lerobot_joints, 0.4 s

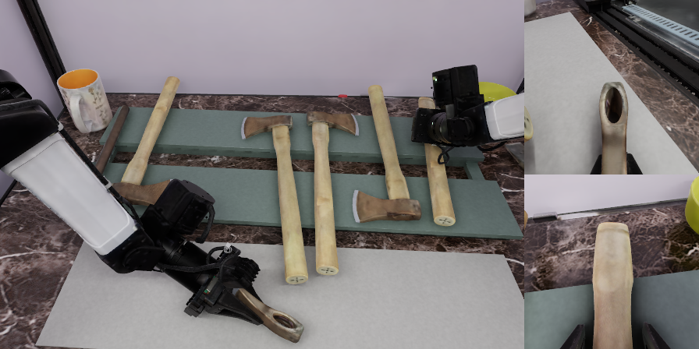R joints 20 129 80 9 20 16, 565 -296 45, 79 -13 -60, -16 -99 0, 46. L joints -45 114 38 26 58 50, 142 54 21, -37 -83 -41, -90 43 -6, 15. Camera -120 30 562, 71 4 -70, 5 -100 -1
{"right_j1.pos": 19.5, "right_j2.pos": 128.6, "right_j3.pos": 80.0, "right_j4.pos": 9.4, "right_j5.pos": 20.1, "right_j6.pos": 15.5, "right_grip.pos": 49, "left_j1.pos": -45.1, "left_j2.pos": 114.3, "left_j3.pos": 37.5, "left_j4.pos": 25.8, "left_j5.pos": 57.8, "left_j6.pos": 50.3, "left_grip.pos": 16}

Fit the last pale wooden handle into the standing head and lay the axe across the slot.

{"right_j1.pos": 19.2, "right_j2.pos": 130.0, "right_j3.pos": 81.4, "right_j4.pos": 10.8, "right_j5.pos": 20.2, "right_j6.pos": 14.9, "right_grip.pos": 50, "left_j1.pos": -45.1, "left_j2.pos": 113.8, "left_j3.pos": 37.5, "left_j4.pos": 22.4, "left_j5.pos": 57.0, "left_j6.pos": 50.3, "left_grip.pos": 0}
